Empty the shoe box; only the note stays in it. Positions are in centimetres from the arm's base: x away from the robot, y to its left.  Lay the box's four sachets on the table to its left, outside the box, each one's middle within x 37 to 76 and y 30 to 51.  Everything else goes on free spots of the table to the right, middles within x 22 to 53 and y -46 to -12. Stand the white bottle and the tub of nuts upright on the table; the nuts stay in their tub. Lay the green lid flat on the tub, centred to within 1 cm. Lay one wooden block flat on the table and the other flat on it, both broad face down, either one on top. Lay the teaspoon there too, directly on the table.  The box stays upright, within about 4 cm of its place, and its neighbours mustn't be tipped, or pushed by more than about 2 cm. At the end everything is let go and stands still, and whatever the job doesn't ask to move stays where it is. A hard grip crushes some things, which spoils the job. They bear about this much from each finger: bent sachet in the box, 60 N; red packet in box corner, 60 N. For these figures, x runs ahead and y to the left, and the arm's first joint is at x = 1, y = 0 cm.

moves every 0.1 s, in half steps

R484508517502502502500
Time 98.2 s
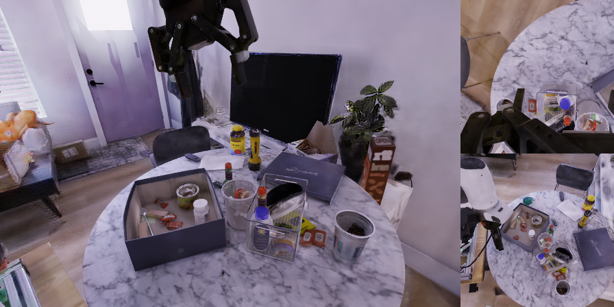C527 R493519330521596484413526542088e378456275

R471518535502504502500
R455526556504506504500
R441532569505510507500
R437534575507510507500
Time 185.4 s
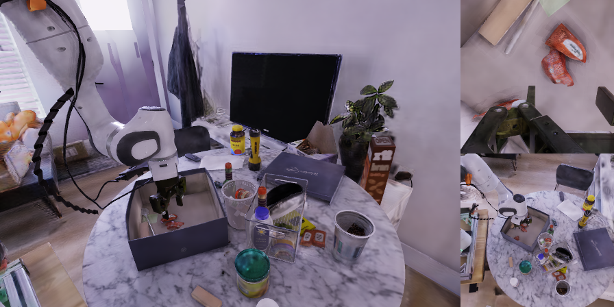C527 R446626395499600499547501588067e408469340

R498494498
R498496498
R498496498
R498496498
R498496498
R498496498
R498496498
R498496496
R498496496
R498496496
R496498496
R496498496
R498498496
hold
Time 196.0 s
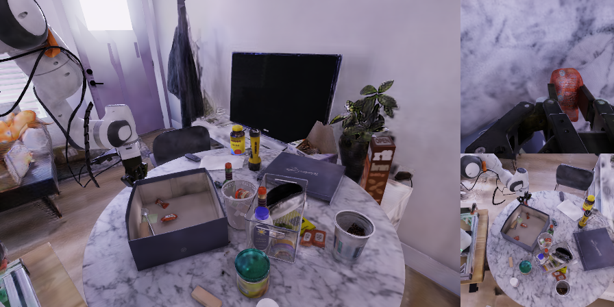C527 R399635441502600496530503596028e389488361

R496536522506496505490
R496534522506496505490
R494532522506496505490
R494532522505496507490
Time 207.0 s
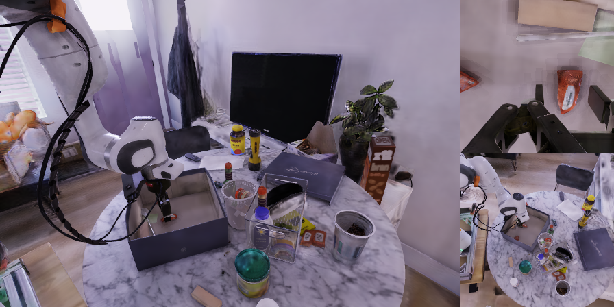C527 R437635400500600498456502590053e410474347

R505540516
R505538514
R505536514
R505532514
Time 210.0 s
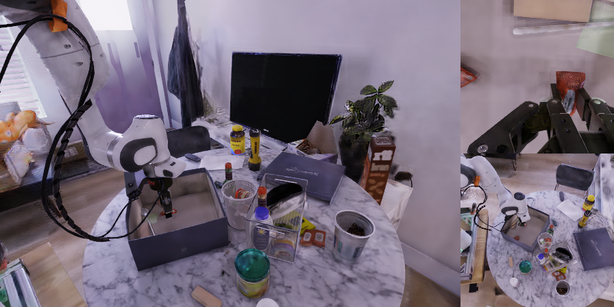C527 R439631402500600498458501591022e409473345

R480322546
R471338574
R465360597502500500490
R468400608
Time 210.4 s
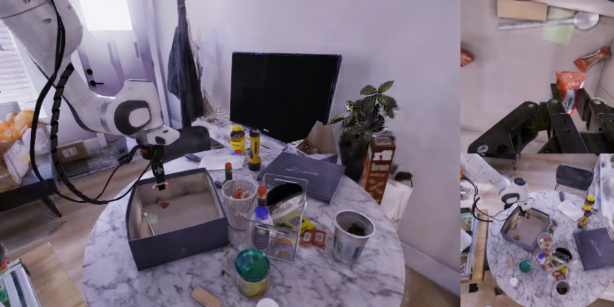C527 R434608412499600500458500591022e404463333

R476434608
R480466607
R482484607
R482502613
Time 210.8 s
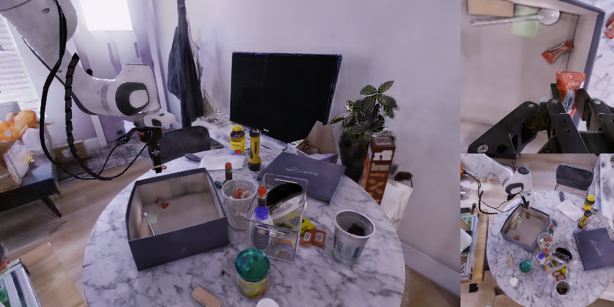C527 R430601424499600501459499591022e402464335

R479514617496500498490
R479526617
R479534617
R482546613
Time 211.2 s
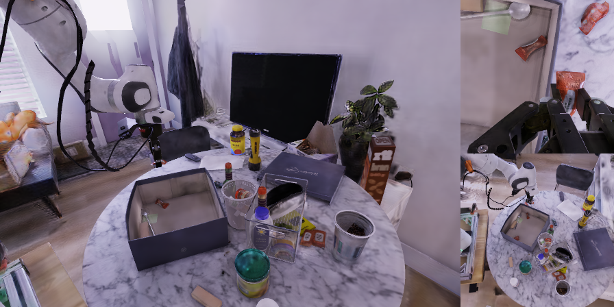C527 R426603437499600500459499591022e402470343

R482554611
R483564603498500498490
R483572597
R486582583
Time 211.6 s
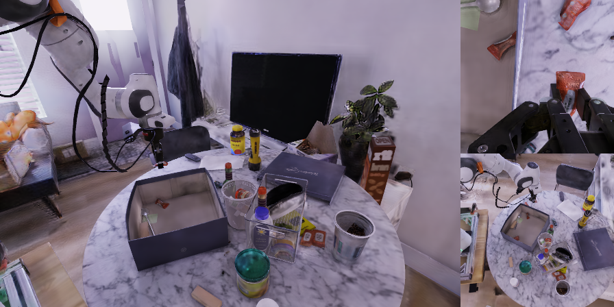C527 R423612448500600500460500591022e401479353

R487588573
R492594562
R495594554502502500490
R496572546
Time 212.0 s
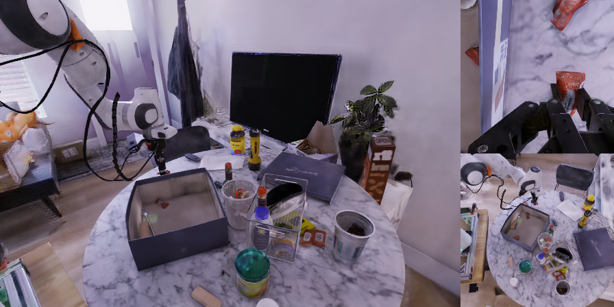C527 R423625452500600497460503592022e402488361

R496564542
R495552538
R495546536
R495542534
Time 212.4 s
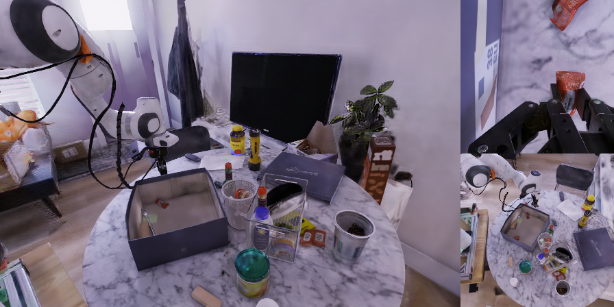C527 R423633453501600497460503592022e402494364

R495532532
R495528532506500503490
R495524532506500503490
R493524532506500503490
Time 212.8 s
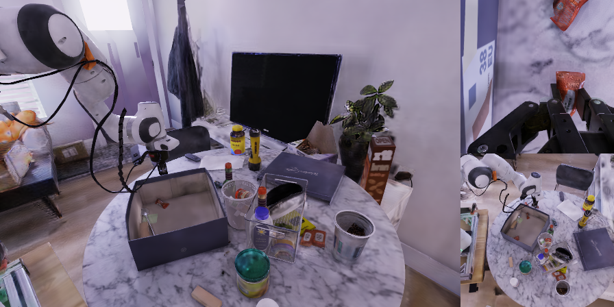C527 R423637453501600497460503592022e402497366

R493524530506500503490
R493520530506502503490
R493518530506502503490
R495514530506502503490
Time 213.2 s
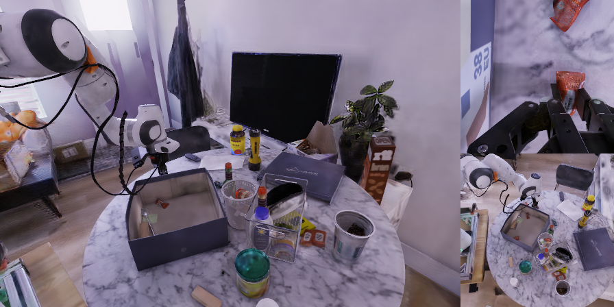C527 R423639453501600497460503592022e402498367

R495514530506500503490
R493512528
R493510528
R493508528
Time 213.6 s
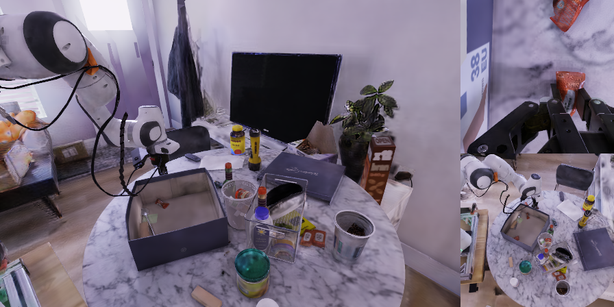C527 R423640453501600497460503592022e402499367

R493506528
R493506528
R493506528
R496506524
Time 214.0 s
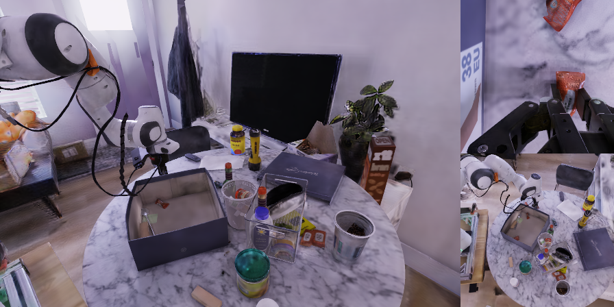C527 R422640455501600499460501592022e402500367

R499504516
R501504508
hold
hold
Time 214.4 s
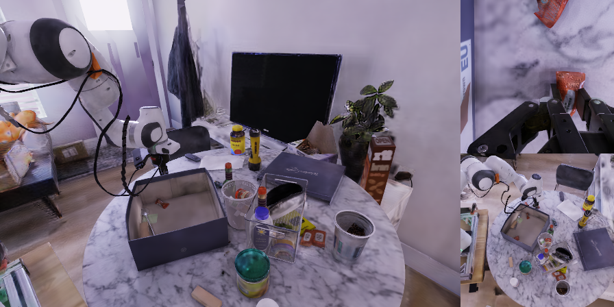C527 R422641457500600500461500592022e403501368

hold
R498496498
R498496498
hold
R500496498
R500496498
R500496498
R500496498
R500496498
R500496498
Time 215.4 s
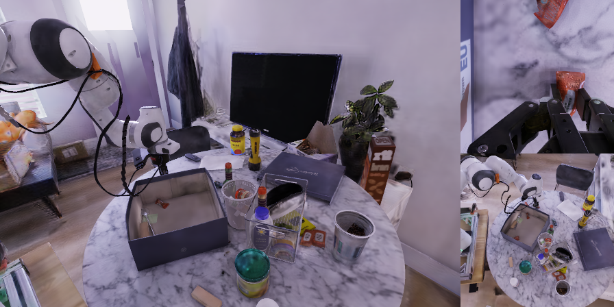C527 R422641457500600500460500592022e403501368

R500496498
R500496498
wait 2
R500500496
R500500496
R501500494
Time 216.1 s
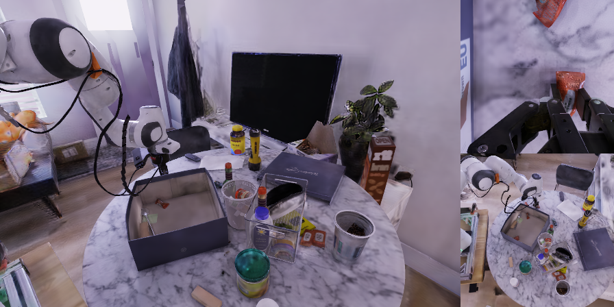C527 R422641457500600500460500592022e403501368

R501498494498500500520
R501496494498500500520
R501494494498500500520
R501492494498500500513
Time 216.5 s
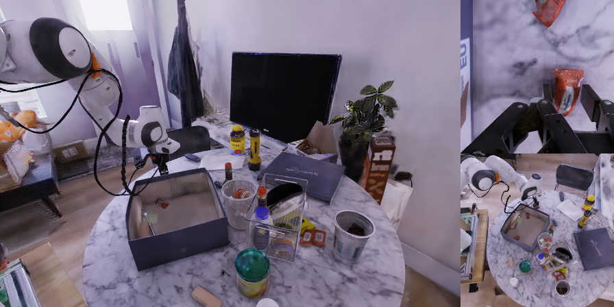C527 R422640458500600500460500592040e403501368

R501472494
R501452494
R499406488498500502540
R499370484496502502540
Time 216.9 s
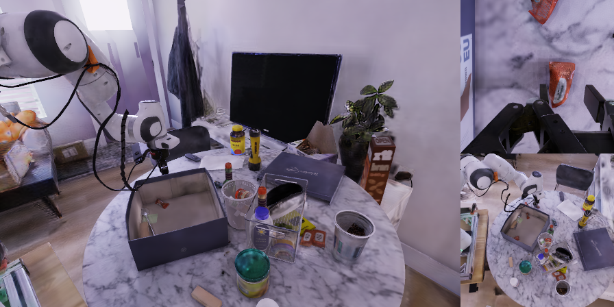C527 R422634459499600501460499592049e403497365

R504350454496502504540
R507346426493502505534
R509378402493502505526
R508412390493502505517
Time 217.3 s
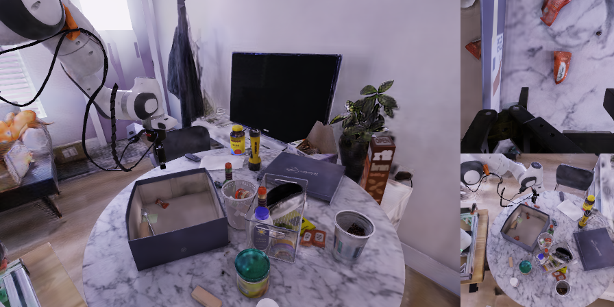C527 R423613453497600500461499592084e403482356

R509444384493502505508
R507466382493502505500
R507478384495502506500
R508482386
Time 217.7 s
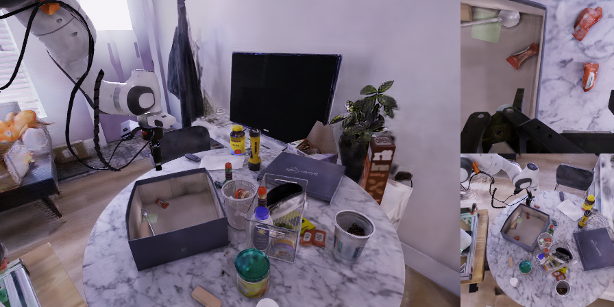C527 R424607437494600496462501592088e403472346

R508488390500502504500
R510492394
R509500396502502504500
R509504398
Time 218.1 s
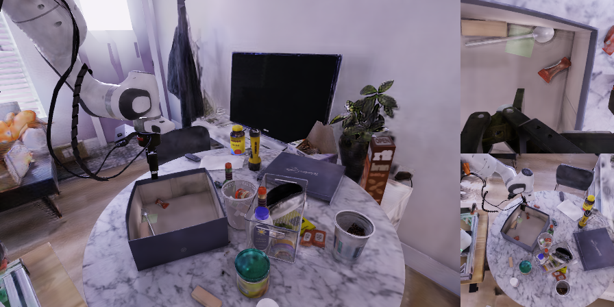C527 R425607422491599495462502593088e403466338

R509510400502502504500
R509514402
R509520406502502502500
R506526408
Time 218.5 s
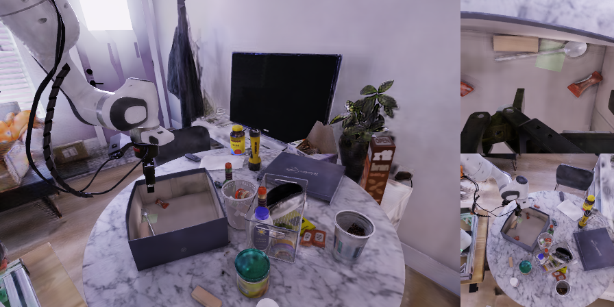C527 R425611407489599494463502593088e404463332

R506534414502500502500
R505536422
R505528446
R504528460
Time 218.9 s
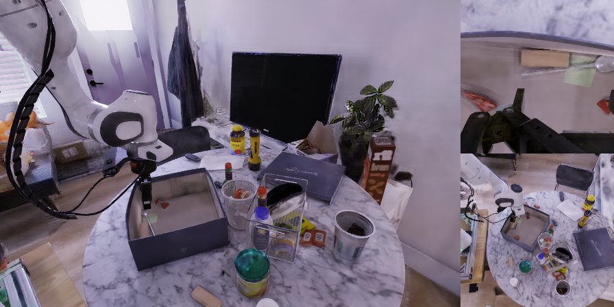C527 R426616395487599493463502593088e405462330

R500528474502502500500
R500530480
R501530486
R503526494
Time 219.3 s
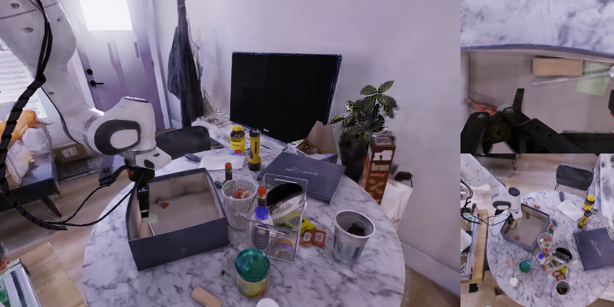C527 R425619390486599493464502593088e405462331

R502528500
R501528506
R501530508
R501530510
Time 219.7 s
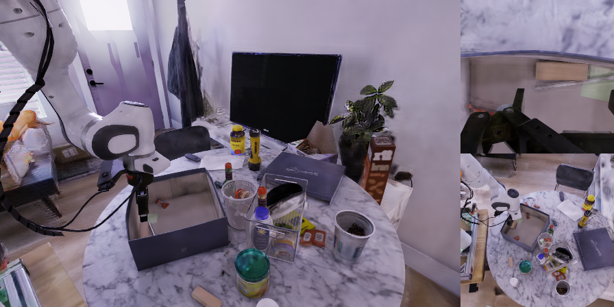C527 R424622388486599493464502593088e405463332

R503532510
R503530510
R503524510
R505518512
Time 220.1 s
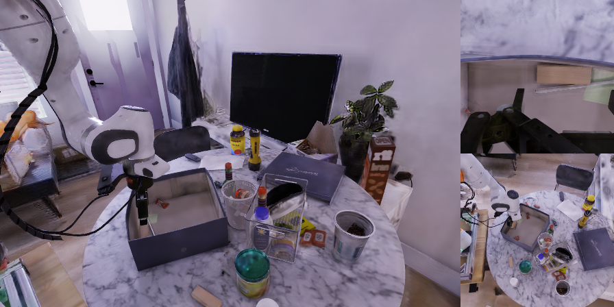C527 R424625388486599493464502593088e406464334

R505514512
R507512515
R507510515
R507510515
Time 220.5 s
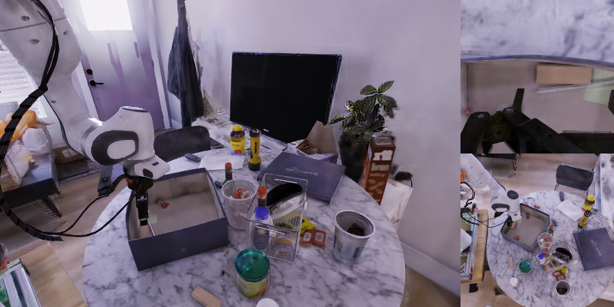C527 R424625388487599493464502593088e406464334

R505510512
R503508510
R503506508
R501502506
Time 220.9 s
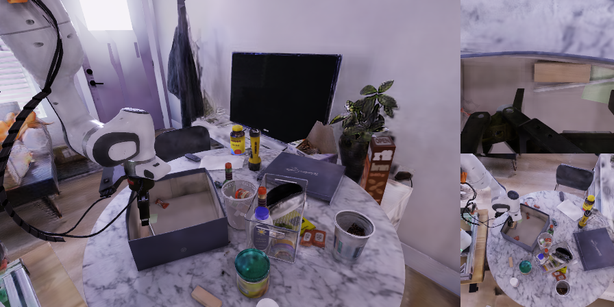C527 R424626389487599494464501593088e407465336

R502500504
hold
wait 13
R496524496
R496544496500502500500
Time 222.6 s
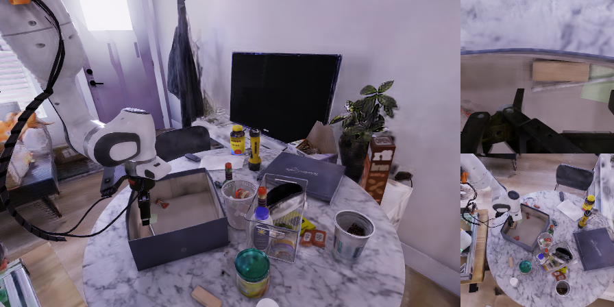C527 R424627389487599494464501593088e407466337

R494554495
R496560498
R498558502
R499552506
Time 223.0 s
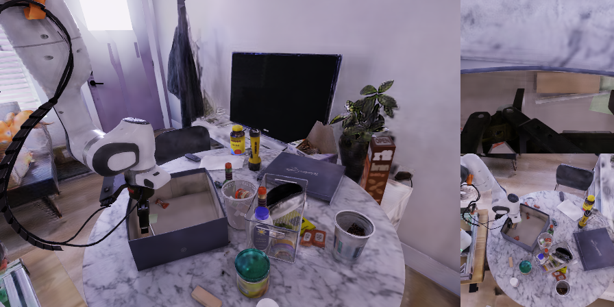C527 R423633387486599493464502593088e408469341

R501544510
R503538512
R503532512
R503530512
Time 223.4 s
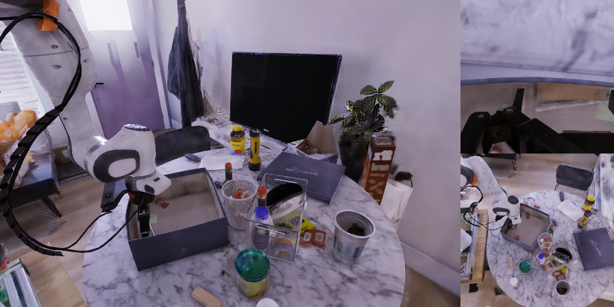C527 R422637387486599493464502593088e410472344

R501528510
R501526510
R503522510
R503520510
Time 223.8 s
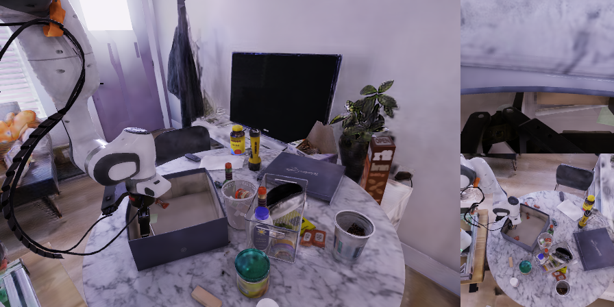C527 R422640387486599493464502593088e411474346

R503516510
R503514510
R503512510
R503510510
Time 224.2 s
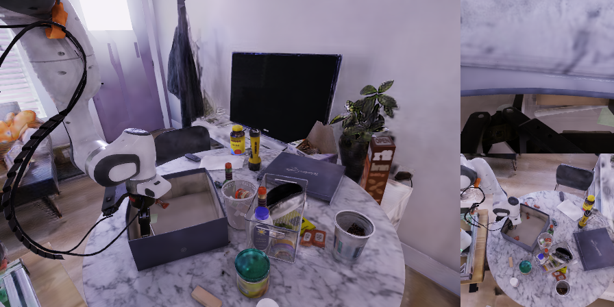C527 R422640388487599493464501593088e411474347

R503510508
R504508504
R502506502500502500460
R502502500500502500460
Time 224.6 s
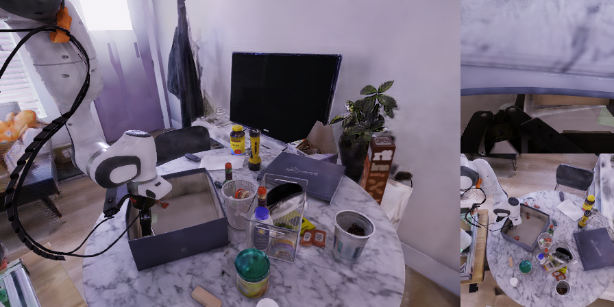C527 R423642388487599494465501594080e411476348

R500500500500502500460
R500498500500500500460
R500498500500500500460
R500498500500500500460
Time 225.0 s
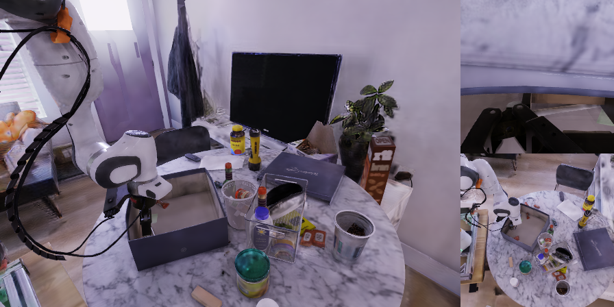C527 R423642388487599494465501594075e412476348

R510498503
R521500508
R537500513
R549500517
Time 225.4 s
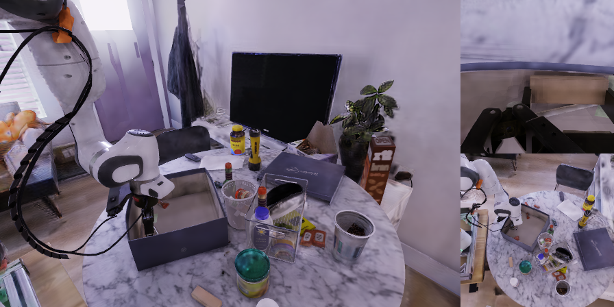C527 R425642390487599495466500594075e413476348

R557502517
R559502515
R553502513
R545502510
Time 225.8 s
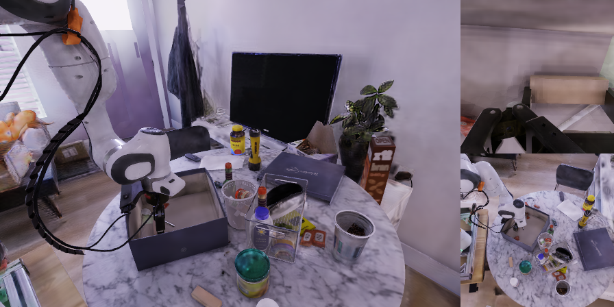C527 R433642394487599497467499594075e415477348

R536478505496496502490
R528454503496496502490
R530410499494492501490
R535368495494488501490
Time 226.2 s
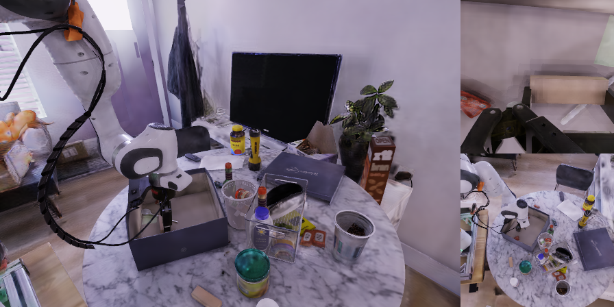C527 R438637396487599496465499594075e416475345

R549342472496482502490
R555332451496478500490
R537374447496482500490
R531404428496482500490
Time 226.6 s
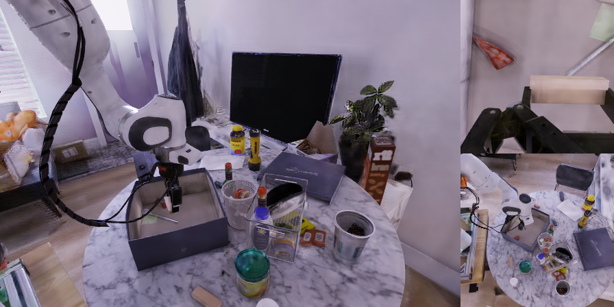C527 R447618394488599495457499590075e413465333

R528428418496482502490
R533442405494480501490
R541446399494480499490
R542450397496478500490
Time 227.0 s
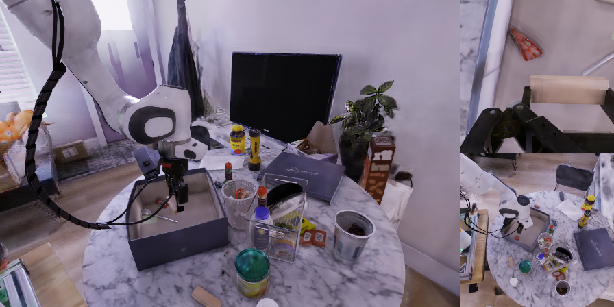C527 R454611385488599494449500586075e412461325

R540456395496478500490
R538464395496478502490
R536470395496478502490
R536478395496476502490
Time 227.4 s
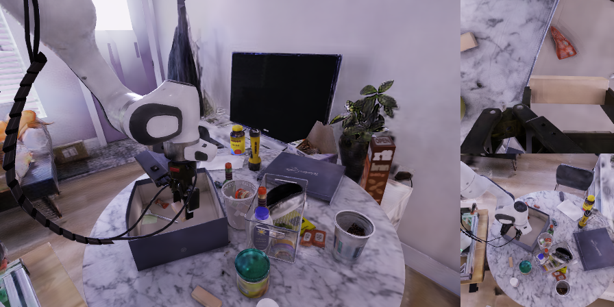C527 R462608372489599492441500581075e412458318

R534486395496476502490
R534494395496476502490
R534498397498478500490
R533506401498478500490
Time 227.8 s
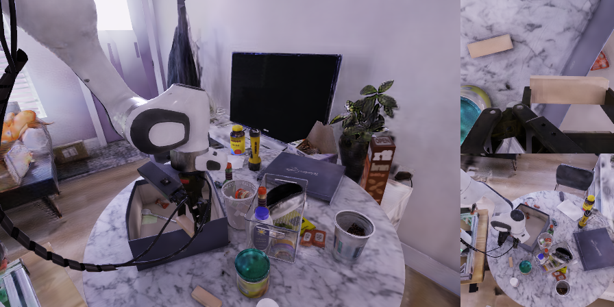C527 R468609359489599490433500574075e413458314

R533514405500478498490
R532524411500478498490
R532534413498478498490
R532548419498478498490
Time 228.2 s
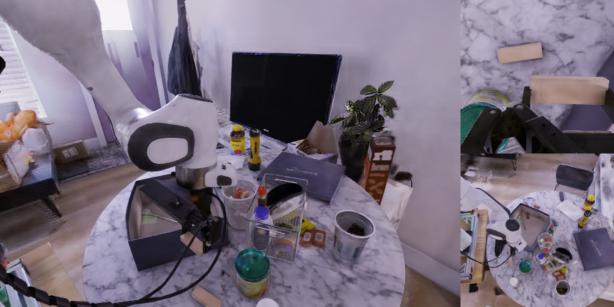C527 R474612347490599490426499567075e416458313

R531558423496480498490
R528572430496480500490
R524580438496482500490
R516562459498488500490
